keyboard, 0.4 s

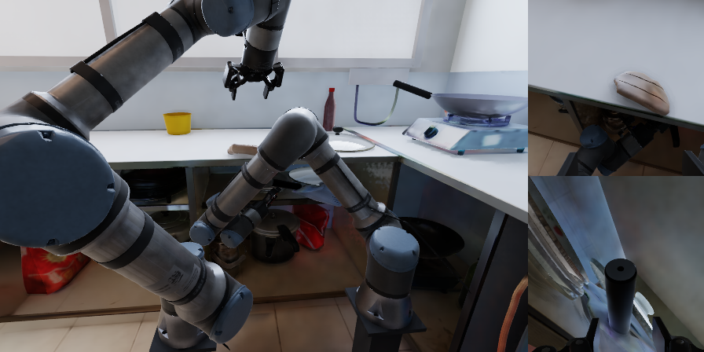R 53 468 1048, 56 -22 80, 30 -84 -44, 49. L -41 53 756, -22 76 61, 94 0 34, 88. Camera 935, 0 35 94, 100 0 0

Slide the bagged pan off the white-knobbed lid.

R> a1 f1 w4 i1 l1
